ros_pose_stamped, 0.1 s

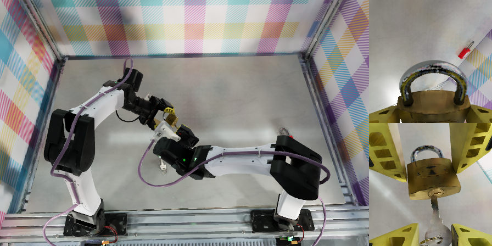R 273 30 140, 88 10 -47, 42 -62 66, 23. L 331 67 132, -6 -79 -62, 56 -54 63, 47. Camera -174 22 948, 51 -1 -86, -2 -100 0
right_pose: {position: {x: 0.2728, y: 0.0302, z: 0.1399}, orientation: {x: 0.761, y: 0.394, z: 0.483, w: 0.181}}
right_gripper: {position: 0.0229}
left_pose: {position: {x: 0.3306, y: 0.0666, z: 0.1319}, orientation: {x: 0.863, y: 0.252, z: -0.154, w: 0.410}}
left_gripper: {position: 0.0474}

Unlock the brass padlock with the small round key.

right_pose: {position: {x: 0.2751, y: 0.0306, z: 0.1416}, orientation: {x: 0.760, y: 0.382, z: 0.496, w: 0.177}}
right_gripper: {position: 0.0000}
left_pose: {position: {x: 0.3278, y: 0.0656, z: 0.1318}, orientation: {x: 0.862, y: 0.251, z: -0.164, w: 0.409}}
left_gripper: {position: 0.0020}
